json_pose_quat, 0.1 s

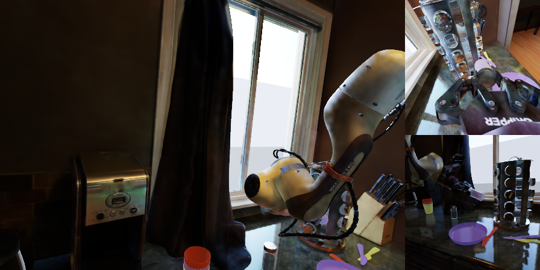R 464 -159 193, -1 -91 -41, -97 11 -21, 44. Camera 32 588 525, 86 -50 -10, -50 -86 8
{"arm": {"position": [0.464, -0.159, 0.193], "rotation": [0.338, 0.518, -0.662, 0.423], "gripper": 0.044}}

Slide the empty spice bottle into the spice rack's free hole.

{"arm": {"position": [0.486, -0.165, 0.220], "rotation": [0.385, 0.537, -0.562, 0.498], "gripper": 0.003}}
